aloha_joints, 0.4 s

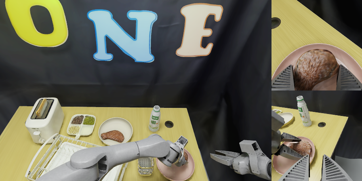R joints -101 -63 48 -103 50 -35 45, 447 -439 164, 60 44 -66, 49 -86 -13, 30. L joints -9 -13 86 -57 -91 42 41, 508 -290 30, 41 -33 -85, -66 -75 -3, 105. Camera 0 -22 963, 75 -3 -66, -1 -100 3
[-0.155, -0.233, 1.500, -0.987, -1.587, 0.741, 0.718, 0.88, -1.767, -1.105, 0.832, -1.805, 0.874, -0.603, 0.790, 0.25]

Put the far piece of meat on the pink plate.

[-0.148, -0.244, 1.509, -0.963, -1.576, 0.731, 0.697, 0.82, -1.767, -1.105, 0.832, -1.805, 0.874, -0.603, 0.790, 0.27]
